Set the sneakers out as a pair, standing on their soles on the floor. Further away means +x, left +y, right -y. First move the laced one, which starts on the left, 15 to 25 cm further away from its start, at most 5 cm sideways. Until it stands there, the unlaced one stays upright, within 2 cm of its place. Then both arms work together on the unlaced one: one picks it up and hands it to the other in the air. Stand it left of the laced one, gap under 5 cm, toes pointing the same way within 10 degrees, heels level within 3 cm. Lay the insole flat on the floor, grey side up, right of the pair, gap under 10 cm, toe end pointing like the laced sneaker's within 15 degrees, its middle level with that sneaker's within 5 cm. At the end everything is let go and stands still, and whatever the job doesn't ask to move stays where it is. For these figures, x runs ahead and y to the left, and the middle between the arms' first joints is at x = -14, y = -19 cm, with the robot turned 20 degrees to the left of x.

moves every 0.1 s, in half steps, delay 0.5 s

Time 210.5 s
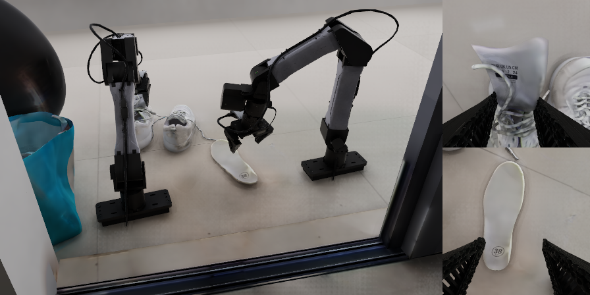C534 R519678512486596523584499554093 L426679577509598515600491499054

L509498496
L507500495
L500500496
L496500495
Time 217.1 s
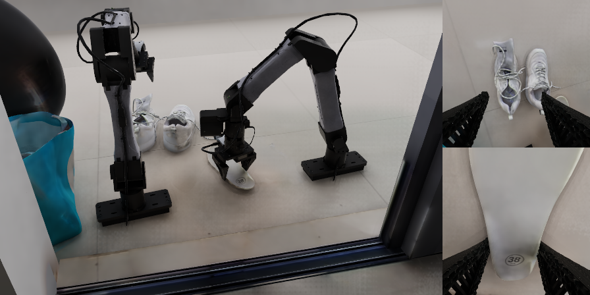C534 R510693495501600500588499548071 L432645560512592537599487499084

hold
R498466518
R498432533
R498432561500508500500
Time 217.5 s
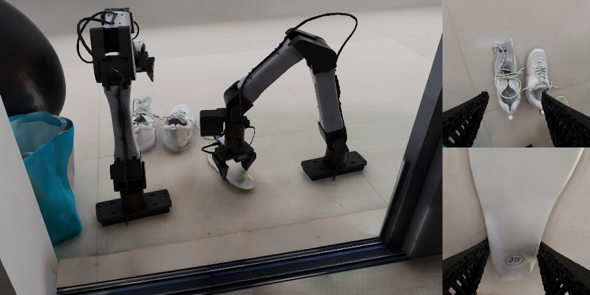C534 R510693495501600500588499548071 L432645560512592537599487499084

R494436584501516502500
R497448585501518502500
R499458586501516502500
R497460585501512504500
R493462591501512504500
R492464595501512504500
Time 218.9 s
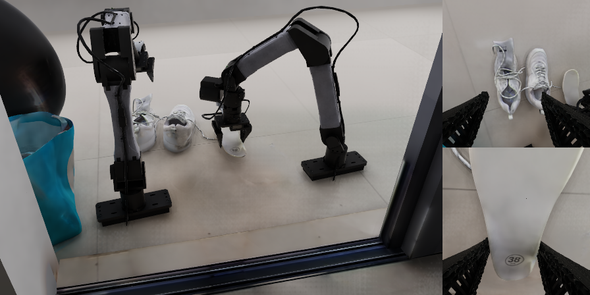C534 R508687530499600500597501523071 L432645560512592537599487499084

R507490546500506496500
R506498532
R505504519
R505508517
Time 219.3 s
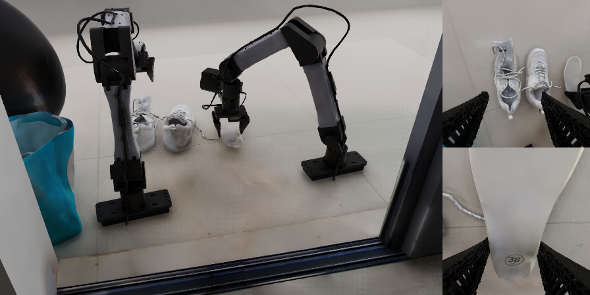C534 R507687545499600500599501513071 L432645560512592537599487499084

R503508518
R501504519
R499506520
R500510517
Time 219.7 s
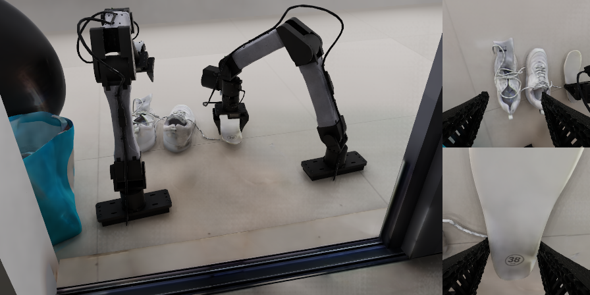C534 R508689549500600499599500510071 L432645560512592537599487499084

R502514516
R504514516
R502508516
R502502516
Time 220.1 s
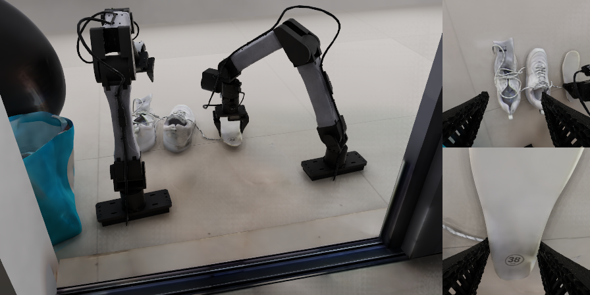C534 R508691549501600499599499510071 L432645560512592537599487499084

R504500516
R503500514
R505500513
R505500513
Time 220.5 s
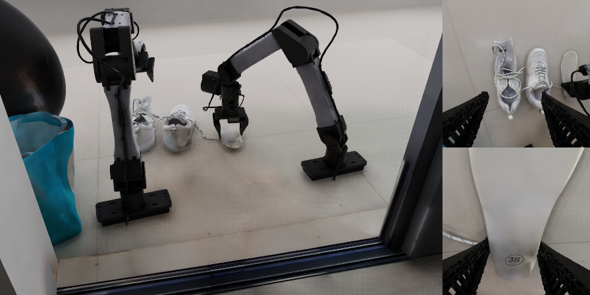C534 R508693549501600499599499510071 L432645560512592537599487499084

R505500513
R504500509
R502500506
R502500506
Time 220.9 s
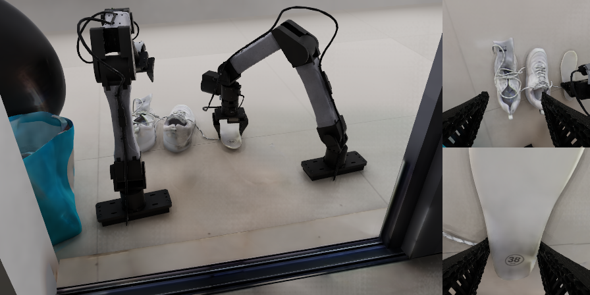C534 R507693550501600499599499510071 L432645560512592537599487499084

R502500506
R501500504
R501500504
R501500504
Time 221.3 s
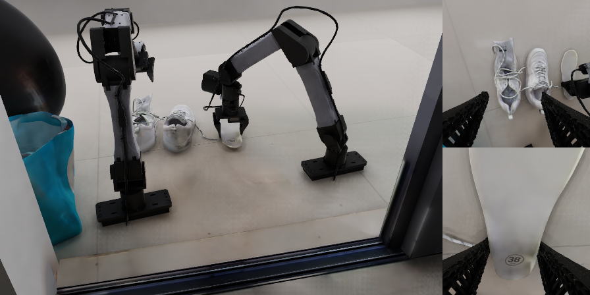C534 R508693551500600499599500511071 L432645560512592537599487499084

R501500504
R501500504
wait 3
R498500501500500500523
R498498501500500500523
R497500499498500501514
R496500495
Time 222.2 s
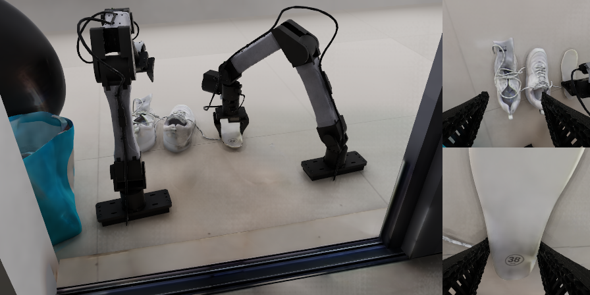C534 R508693551501600500599499511071 L432645560512592537599487499084

R496500495
R496500495
R498454494
R498408494
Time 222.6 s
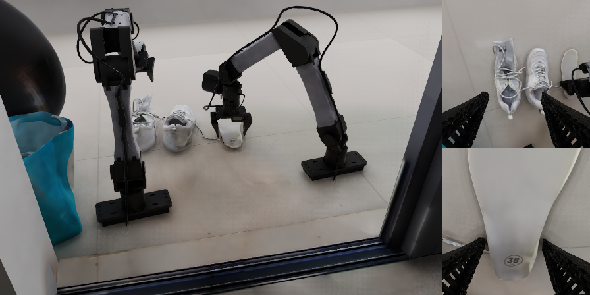C534 R509693552501600500599499511093 L432645560512592537599487499084

R505372496514498503500
R514352492527498504500
R529334491540500504500
R529324491547502505500
R526368496536504503500
R527416502524506501500
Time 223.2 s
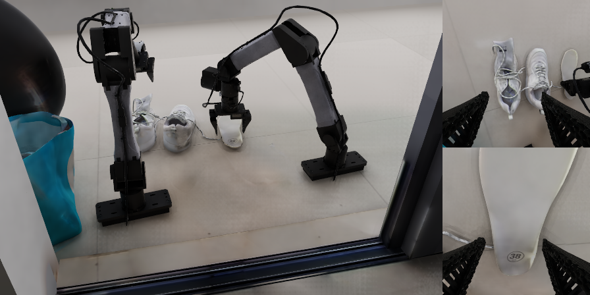C534 R506688553501600501599499511093 L432645560512592537599487499084

R525456503513508499500
R521472498508506499500
R516472498505506502500
R514472497505506502500
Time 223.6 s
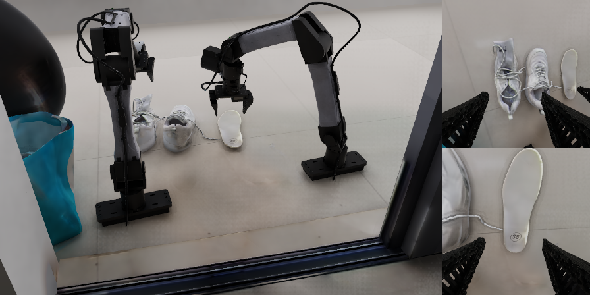C534 R507666552497598520599501514093 L432645560512592537599487499084

R511472496503504503500
R507476497
R503486497
R499496498
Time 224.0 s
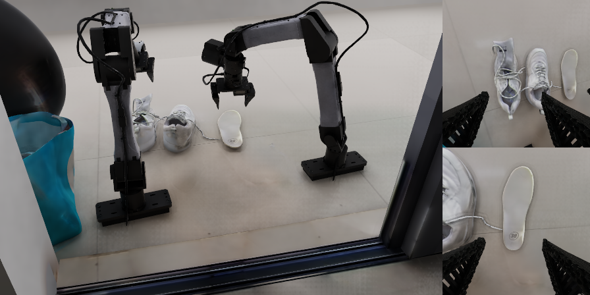C534 R509664553499597524599498513093 L432645560512592537599487499084

hold
hold
hold
hold
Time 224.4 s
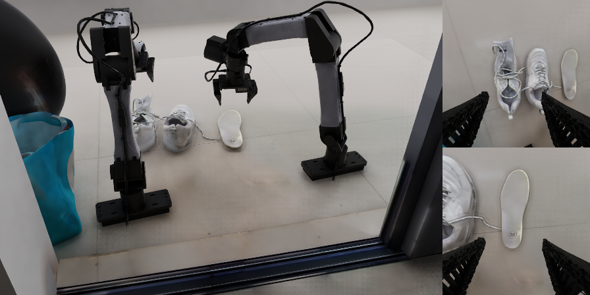C534 R511661553498597525599499511093 L432645560512592537599487499084

hold
hold
hold
hold
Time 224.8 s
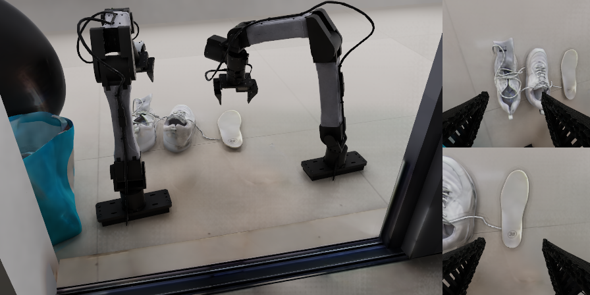C534 R511661552498597525599499511093 L432645560512592537599487499084

hold
hold
hold
hold
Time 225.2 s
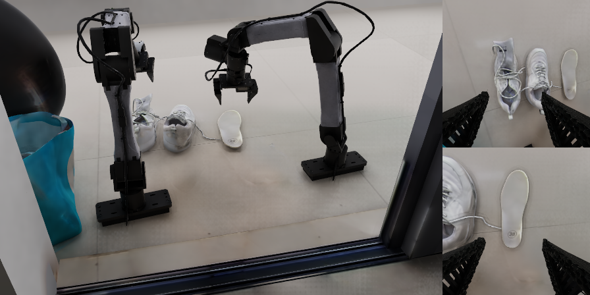C534 R511661552498597525599499511093 L432645560512592537599487499084

hold
hold
hold
hold
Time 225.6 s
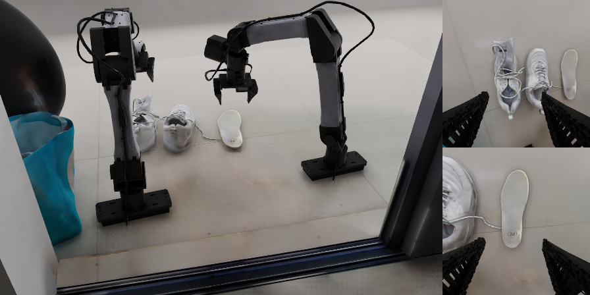C534 R511661552498597525599499511093 L432645560512592537599487499084

done
